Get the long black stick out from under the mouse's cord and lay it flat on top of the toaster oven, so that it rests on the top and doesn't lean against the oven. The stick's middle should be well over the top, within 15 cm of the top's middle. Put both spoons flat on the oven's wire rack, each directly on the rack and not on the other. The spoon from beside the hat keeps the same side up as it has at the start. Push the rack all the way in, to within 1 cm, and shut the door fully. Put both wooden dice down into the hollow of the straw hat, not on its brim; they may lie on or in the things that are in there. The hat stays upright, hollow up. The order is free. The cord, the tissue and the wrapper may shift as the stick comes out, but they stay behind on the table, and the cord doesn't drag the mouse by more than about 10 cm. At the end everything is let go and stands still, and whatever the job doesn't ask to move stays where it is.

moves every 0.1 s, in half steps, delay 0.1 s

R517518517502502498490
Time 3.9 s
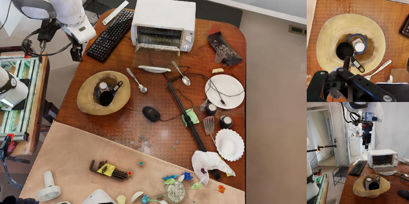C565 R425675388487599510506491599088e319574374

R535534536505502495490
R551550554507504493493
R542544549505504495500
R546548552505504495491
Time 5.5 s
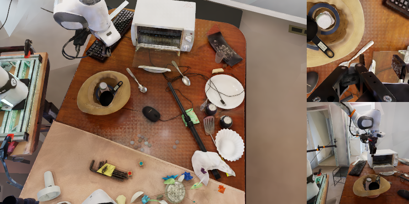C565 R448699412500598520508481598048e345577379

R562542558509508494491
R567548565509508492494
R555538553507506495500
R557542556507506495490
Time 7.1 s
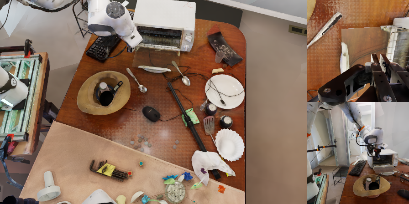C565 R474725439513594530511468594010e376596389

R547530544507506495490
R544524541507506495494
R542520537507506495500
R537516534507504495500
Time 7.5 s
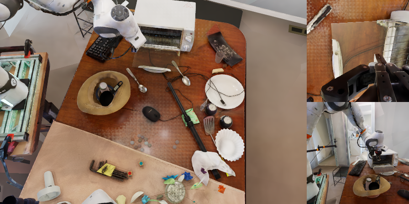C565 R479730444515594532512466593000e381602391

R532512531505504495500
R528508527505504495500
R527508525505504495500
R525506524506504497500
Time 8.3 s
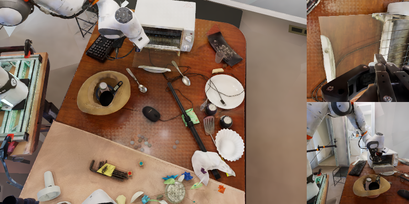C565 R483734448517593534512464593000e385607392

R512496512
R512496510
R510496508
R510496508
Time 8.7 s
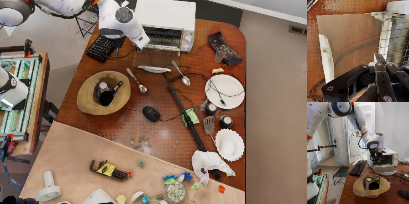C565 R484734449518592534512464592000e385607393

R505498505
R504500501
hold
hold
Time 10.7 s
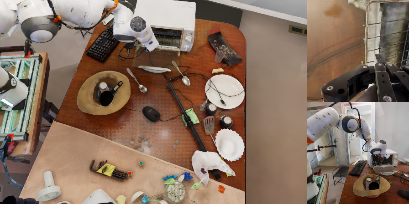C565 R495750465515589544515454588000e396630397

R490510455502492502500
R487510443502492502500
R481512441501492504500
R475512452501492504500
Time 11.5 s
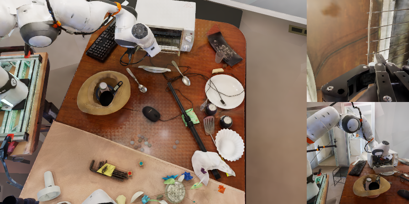C565 R497750457516588545515453587000e397630392

R463508464499492504500
R463508466498492502500
R463508466498492502500
R465508474498492502500
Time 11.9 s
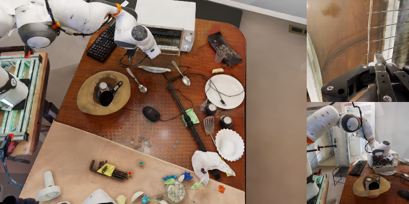C565 R497751454516588545515453587000e397629391

R464508480498492502500
R464508484500492502500
R465508488500492502500
R465508488498492502500
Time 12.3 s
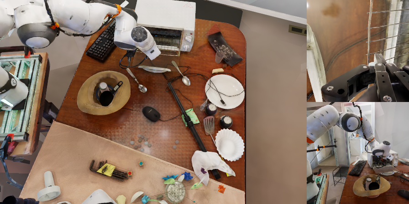C565 R497750452516588545515453587000e397628390

R465508488499492504500
R465508488499492504500
R465508488499492504500
R466508490499492504500
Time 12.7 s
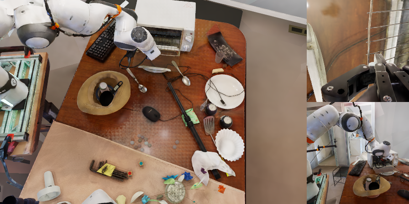C565 R497750452516588545514453587000e397628389

R466508494499492504500
R467508496499494504500
R467508496499494504500
R467508496499494504500
R459470479499494504500
R452432462499494504500
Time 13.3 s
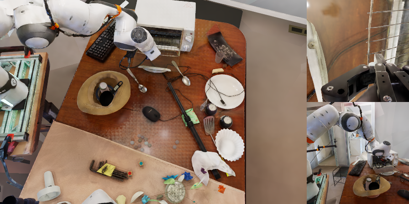C565 R497750451516588545514453587000e397627389

R442428438501494504500
R438430418501494504500
R434442407501494504500
R439460426501494504500
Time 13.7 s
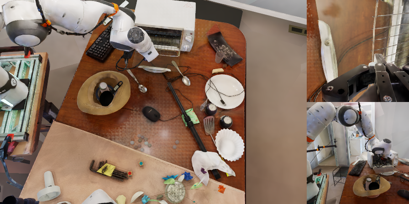C565 R493744443516588545514453587000e394619385

R438468430497498505500
R438470430495502505500
R437470426493504505500
R448470441493504503500
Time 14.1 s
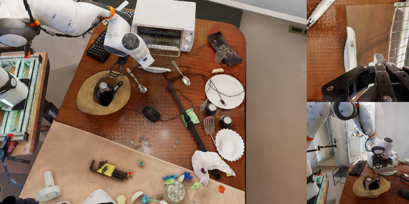C565 R487742432514589543517455587000e391612379

R455476445485514505514
R459482453477524508507
R462488462470534512508
R467490476466540515500
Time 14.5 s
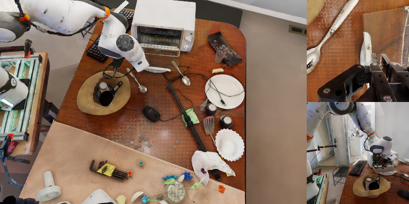C565 R482741423514592537525461588010e387607380

R472490483464542515507
R475490484464542515500
R474492480464542515508
R471494477466542516500
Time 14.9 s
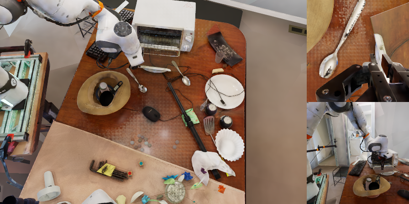C565 R479742421513597518545478586016e383605392

R473494475467544518508
R477496476467544518500
R483496477467542518507
R488500480466540516500
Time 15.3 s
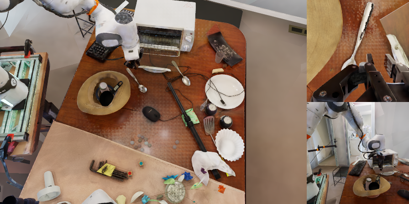C565 R475742418507600501564495577025e379604401

R495504485472532513500
R497508484472532511505
R499508482470532514505
R501506484474528511500
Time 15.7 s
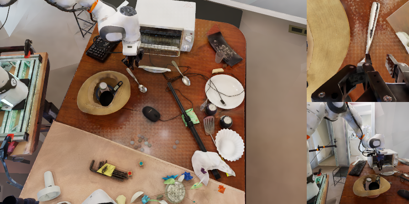C565 R472742416499599489576508564032e378607407

R506502489479518508500
R507500493485510505500
R507498493488504502500
R504496491490502502500
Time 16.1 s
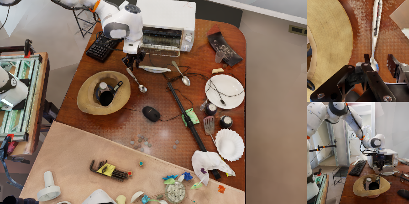C565 R472743416495598482581515557034e379610410

R502494491492502501500
R501496496494502503500
hold
hold
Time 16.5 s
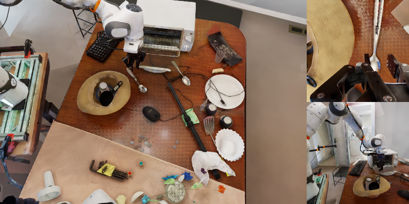C565 R472743415494598479582517555034e379611411

hold
hold
hold
hold
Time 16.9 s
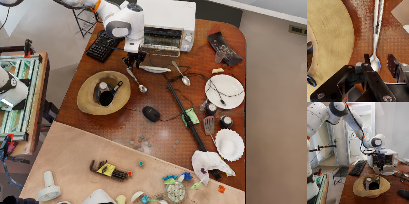C565 R472743415493597478582518555034e380611411

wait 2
R502528498506500499494
R502558498510500498494
R503580495513500495500
R506594497517500495500
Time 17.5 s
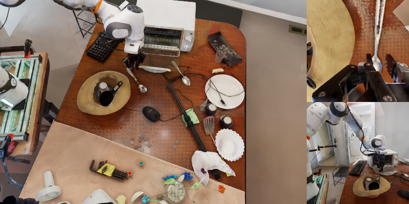C565 R472746414493597478582518555027e381613411

R504592499520498496500
R504578501518498497500
R505560505516498497500
R508546511513498495500
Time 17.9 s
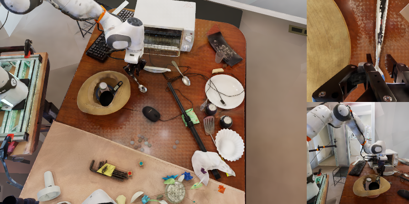C565 R472758412493598482583515554027e385618410

R509536515511496496500
R511530514511496496500
R510528512512496498500
R510522510512496498500
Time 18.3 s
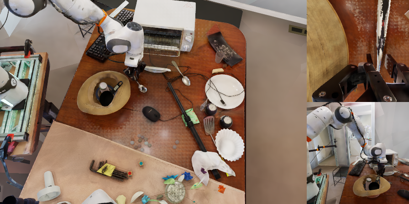C565 R472763412494598484583514554027e386621410

R510522510510496498500
R510524510509496496500
R510526512509496496500
R510522512509496496500
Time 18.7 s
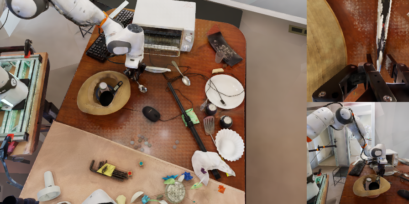C565 R472765412494599484583514554027e387623410

R510518510509498496500
R510512510509498496500
R510508510510498498500
R508506511510498498500
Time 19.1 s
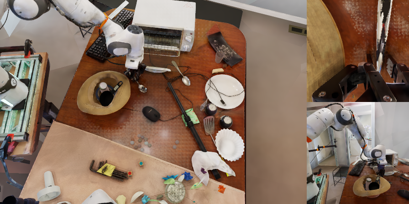C565 R472767412494599484583514555027e388624411

R508506509510498498473
R507506507508498499473
R503504504506498499476
R500504502504498499486
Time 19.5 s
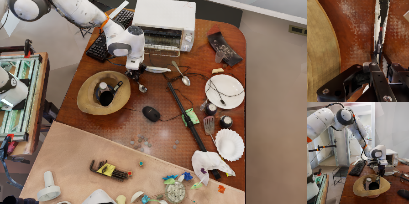C565 R473767413495599487582512555013e388624410

R498504502502498500489
R496504503500500500489
R496504501500500500489
R494504501
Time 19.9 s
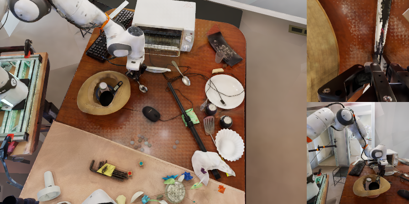C565 R473768413495599488582511556011e389624409

R494504501
R494504501
R494504501
R494504501
R494504501
R494504501
R494504501
R494504501
R494504501
R494504501
R494504501
R488474492
R481444485
R481398487
R484352491500498500490
R502336510505488495490
R509338527511476494490
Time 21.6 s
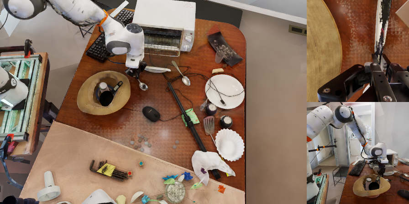C565 R475759414497600490582508557011e387619407

R516382544517466491490
R521426555519460490490
R528462562522458490490
R538480564524458487490
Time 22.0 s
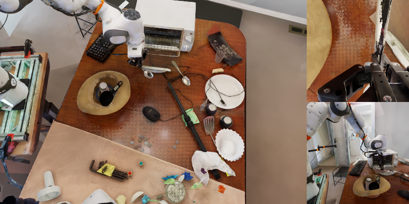C565 R480744422504600499572497570011e383610404

R549484566526458485490
R560484568527458483490
R568486571527456483490
R571490572527456483490
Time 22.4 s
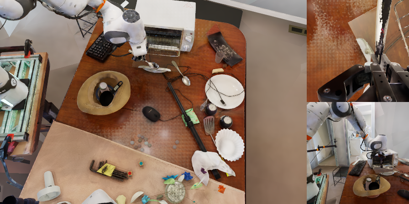C565 R485742433510598515554482582011e385611399

R573492574527456483490
R575494575527456483490
R576494579527456481490
R576496581527456481490
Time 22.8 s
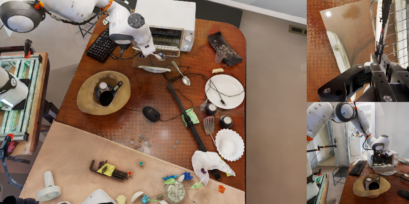C565 R493742444513594531533466588011e391617394

R566504583522466486490
R554510581515476491490
R540516574509484496490
R525512556506488499490
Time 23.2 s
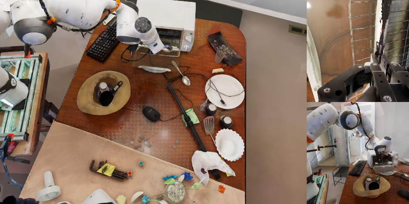C565 R501742455515589543516455588011e396626391

R519512545502490500490
R513512538500492500490
R511512535498494502490
R506510531496494503490
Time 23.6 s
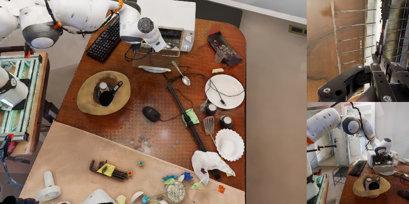C565 R503745461515587546514452587011e398632393

R505510528496494503490
R503510518496496503490
R502512510494496503490
R501516506494496503490
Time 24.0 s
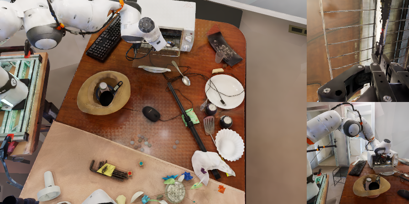C565 R504747465515587547513451586011e398636395

R503514504494496503490
R503510504494496503490
R501504504494496503490
R501498504494496503490
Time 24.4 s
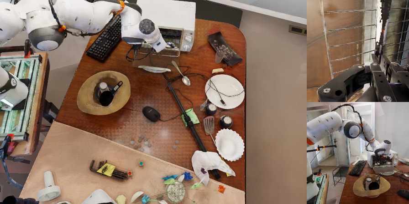C565 R504749465515587547513451586011e399638395

R499496504494496503490
R498496502494496503490
R498496502494496503490
R498498500494496501490
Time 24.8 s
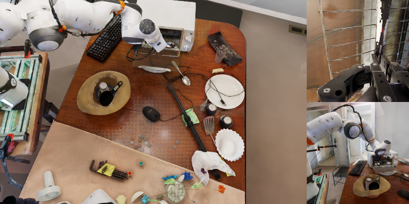C565 R504749466514587547513451586011e399638395

R500500498494498501490
hold
hold
hold
